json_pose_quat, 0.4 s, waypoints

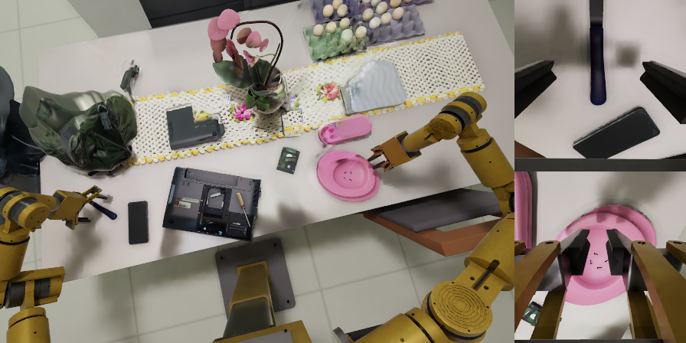R 413 -565 105, 0 0 -100, -97 -26 0, 19. L 483 490 37, -1 0 -100, 72 -70 -1, 91. Camera 300 -98 1052, 18 -4 -98, -22 -98 0
{"right": {"position": [0.413, -0.565, 0.105], "rotation": [0.000, -0.794, 0.608, 0.000], "gripper": 0.019}, "left": {"position": [0.483, 0.490, 0.037], "rotation": [0.001, -0.921, -0.390, 0.004], "gripper": 0.091}}

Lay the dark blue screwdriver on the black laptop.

{"right": {"position": [0.413, -0.562, 0.103], "gripper": 0.021}, "left": {"position": [0.484, 0.489, 0.037], "rotation": [0.001, -0.922, -0.388, 0.003], "gripper": 0.051}}
